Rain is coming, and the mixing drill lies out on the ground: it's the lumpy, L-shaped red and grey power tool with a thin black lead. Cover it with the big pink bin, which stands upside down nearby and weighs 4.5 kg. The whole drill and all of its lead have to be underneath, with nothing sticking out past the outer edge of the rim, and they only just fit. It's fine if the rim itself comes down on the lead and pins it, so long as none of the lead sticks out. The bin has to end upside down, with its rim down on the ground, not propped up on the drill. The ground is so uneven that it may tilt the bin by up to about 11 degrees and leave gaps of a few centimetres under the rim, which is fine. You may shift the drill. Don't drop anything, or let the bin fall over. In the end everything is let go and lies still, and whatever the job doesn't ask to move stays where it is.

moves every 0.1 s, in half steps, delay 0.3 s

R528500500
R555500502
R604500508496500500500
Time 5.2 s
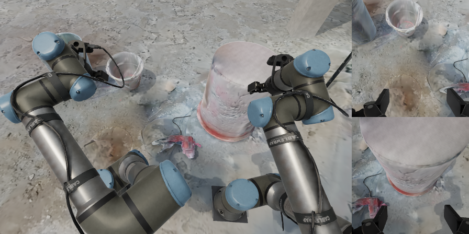C556 R595652387503588547600501493088 L417650397501587548600501497087

R630500514
R650502522494498500500
R649504526
R647502536496498500500
R645504541496500500500
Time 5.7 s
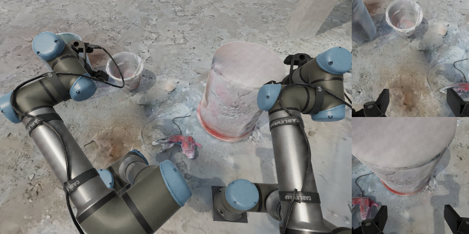C556 R614652388503589545600501493088 L417650397501587548600501497087

R640504554494498500500
R638506560
R631506572496498500500
R626508579496500500500
R618508593494498500500
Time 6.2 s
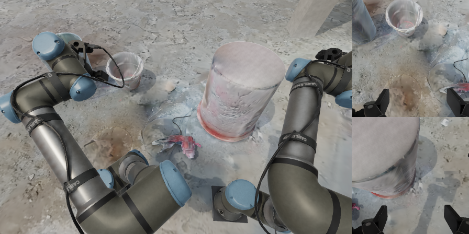C556 R647653397502591542600500494088 L417650397501587548600501497087

R614508598
R586508587496498500500
R563508570
R529504537
R514502514
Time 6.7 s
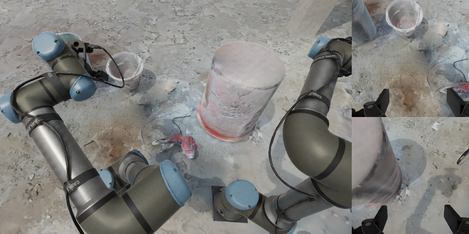C556 R675655417502592539600500496088 L417650397501587548600501497087

hold
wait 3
R502498522497500501500
R504496545496500500500
R501494586491500501500
R495494607491500501500
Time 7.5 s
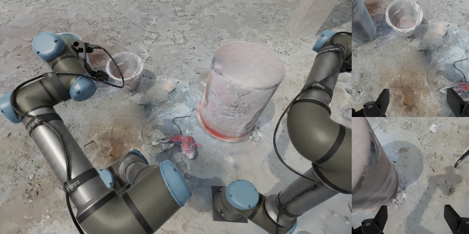C556 R680655424502593538600500496088 L417650397501587548600501497087

R481494621491500501500
R471494618491500501500
R467496595492500499500
R472498573494500500500
R484502537
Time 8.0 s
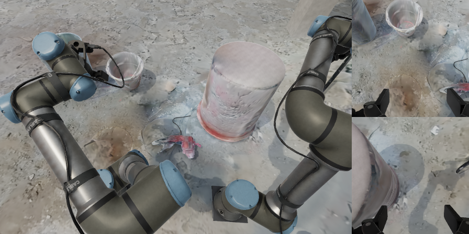C556 R679653444501595532600500496088 L417650397501587548600501497087

R493502517
hold
hold
hold
R482500502501500496500 L511514500497494497474
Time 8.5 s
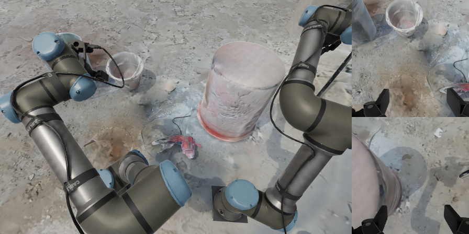C556 R675653456501596529600500496088 L417650397501587548600501497087

R466500500500500494500 L520528499492488493474
R434498498502498488500 L537554499486478486475
R419496499504498484500 L546568498484472481491
R387494497506496479500 L565592499478462474500
R372492497506496474500 L574604499473456470500
R360492497506494472500 L582614498469452469500
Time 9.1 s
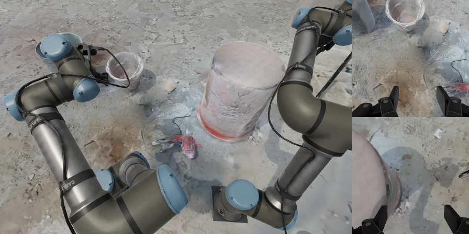C556 R667653456506595529600495496088 L422657396502590544600495506061

R361492498506494472500 L582614498471450469500
R360492495506494474500 L584614498471450469500
R360492497506494474500 L582614498469452469500
R360490497506494474500 L583612496469452469500
R361492498506494472500 L583612496471452469500
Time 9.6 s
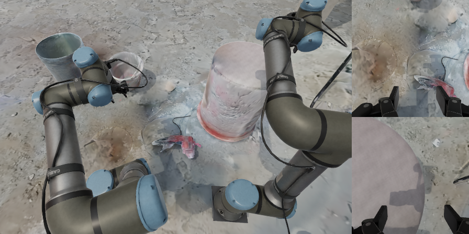C556 R638652455523591534597475500088 L439681396511596526587478544061

R360492497506496472500 L584614498471450469500
R361494498506496472500 L584614498472452468500
R359494499506496474500 L584614498470452467500
R361496498506494474500 L582612498471452469500
R359500499506494474500 L582614500469452469500
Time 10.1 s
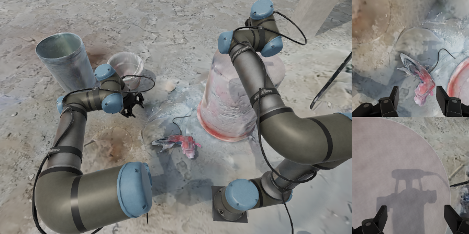C556 R606650455541582540589455502088 L458707395529595511556474578061

R361502499506494472500 L582614500471452469500
R360510501506494472500 L582616500470452467500
R361516504506494472500 L579614501471450469500
R377530506504496480500 L568606501475460475500
R396540509504498484500 L562594501481472482500
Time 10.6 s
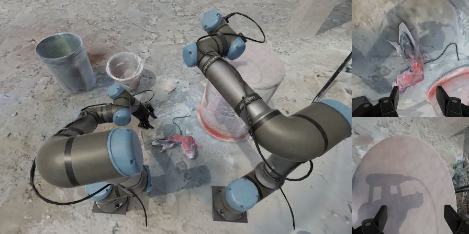C556 R574650454555570545577437503088 L477733395549587504516486598061

R435554511501500492500 L547578501491488490500
R461560513 L540568501497494497500
R492554510 L528550500
R502544507 L522540500
R505522504 L511520500
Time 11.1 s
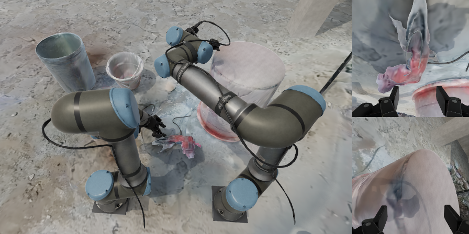C556 R550659456563560549568427503088 L491755396561579506491500600061

R503510503 L504508500
R500502500
hold
hold
hold
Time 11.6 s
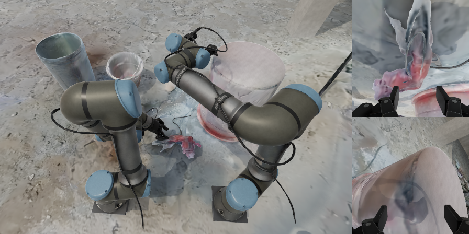C556 R550665457563561548568427503088 L495762396561579506490500600061

hold
R505506504 L506510500499500497500
R512512509 L513520501500502496500
R516516513499498502500 L519530501
R516516513 L520528499500502496500
R515516512 L518528498
R513514510 L513524499
R513514510 L515522499501500498500
R513512510 L517520500
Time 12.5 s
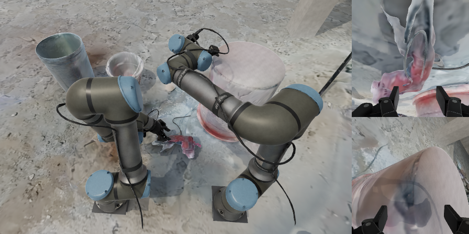C556 R553668459562561549569427504088 L498766396563577505491500600061

R512512509 L517520500499500497500
R510512508 L515518499
R510510508 L513516501
R510508506 L513514501501500498500
R509508505 L511514500
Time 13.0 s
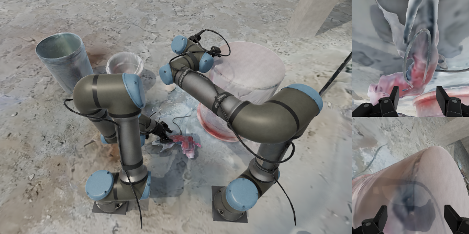C556 R555671462562561549569427504088 L501771396564576505492501600061

R509508505 L511512500
R507508505 L509510499
R507506505 L509510499
R505506504 L505508498
R505504504 L506508500
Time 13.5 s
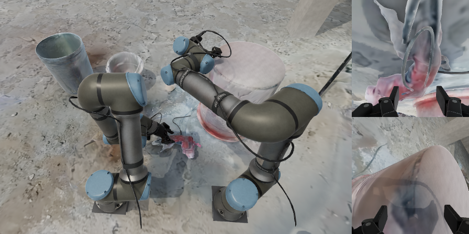C556 R557673463562561549569427504088 L504774396565576505492501600061

R506504502 L504506500
R506504502 L506508500
R506504502 L504506500
R503504503 L504508500
R504504501 L504506500
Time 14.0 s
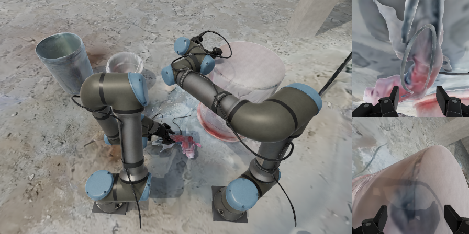C556 R558674464562561549569427504088 L505775396565576505492500600061

R504504501 L504506500
R504504501 L504504500
R503502503 L504506500
R504504501 L504506500
R504502501 L504506500
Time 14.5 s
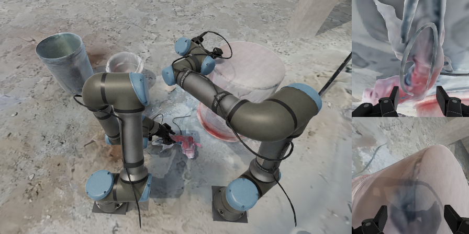C556 R559674464562561549569427504088 L506776396565576505492501600061

R504502501 L503506499
R503502503 L503506499
R503504503 L504506500
R504504501 L504506500
L503504499498500499492
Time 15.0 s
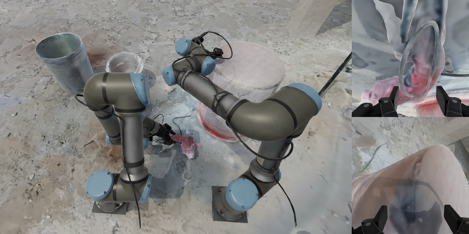C556 R560675465562561549569427504088 L507777396565576505492501600061

L501502498498500499492
L501500498500500500492
hold
hold
hold
